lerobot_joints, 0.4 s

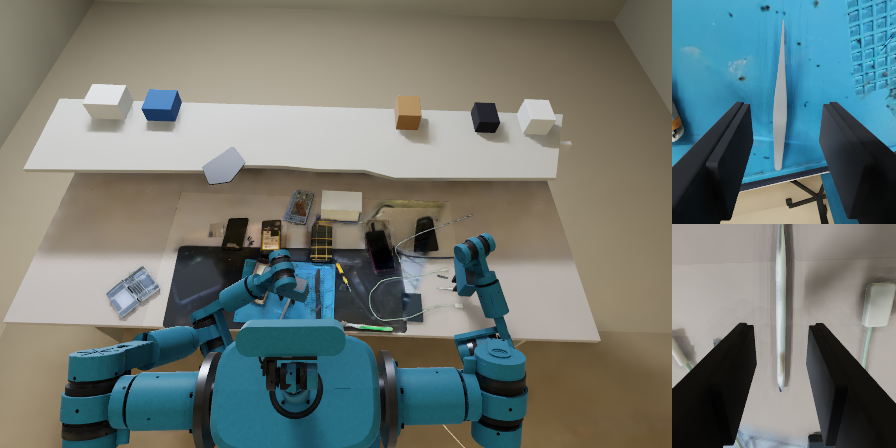R joints 128 -70 70 93 34 -122 -62, 416 -511 42, 0 0 -100, -100 8 0, 26. L joints -114 -108 155 -98 -18 123 -56, 367 70 55, 0 0 -100, -34 -94 0, 35. Camera -117 -45 1299, 53 -3 -85, -2 -100 3
{"right_j1.pos": 128.4, "right_j2.pos": -69.8, "right_j3.pos": 70.0, "right_j4.pos": 93.0, "right_j5.pos": 33.6, "right_j6.pos": -122.1, "right_j7.pos": -61.7, "right_grip.pos": 36, "left_j1.pos": -114.5, "left_j2.pos": -107.6, "left_j3.pos": 154.9, "left_j4.pos": -98.2, "left_j5.pos": -18.4, "left_j6.pos": 123.0, "left_j7.pos": -56.0, "left_grip.pos": 49}

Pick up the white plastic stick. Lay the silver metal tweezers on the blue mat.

{"right_j1.pos": 126.3, "right_j2.pos": -72.4, "right_j3.pos": 67.7, "right_j4.pos": 91.7, "right_j5.pos": 31.1, "right_j6.pos": -118.8, "right_j7.pos": -60.3, "right_grip.pos": 27, "left_j1.pos": -112.0, "left_j2.pos": -104.5, "left_j3.pos": 157.2, "left_j4.pos": -100.1, "left_j5.pos": -17.5, "left_j6.pos": 120.6, "left_j7.pos": -54.4, "left_grip.pos": 32}
